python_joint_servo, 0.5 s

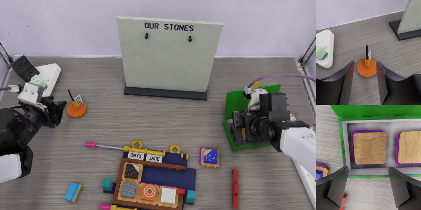R joints 2 99 59 -16 -3 -5, 391 -283 56, 55 8 -83, 15 -99 0, 69. L joints 9 102 40 55 29 4, 468 299 140, 93 -34 -11, -35 -94 -1, 35. Camera -11 2 861, 54 -1 -84, -1 -100 1
right.servo_j([0.030, 1.725, 1.022, -0.283, -0.054, -0.092])
right.gripper.move(0.069)
left.servo_j([0.157, 1.784, 0.703, 0.956, 0.507, 0.076])
left.gripper.move(0.035)

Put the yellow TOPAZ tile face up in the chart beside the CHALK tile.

right.servo_j([0.025, 1.757, 1.031, -0.152, -0.085, -0.110])
right.gripper.move(0.070)
left.gripper.move(0.036)
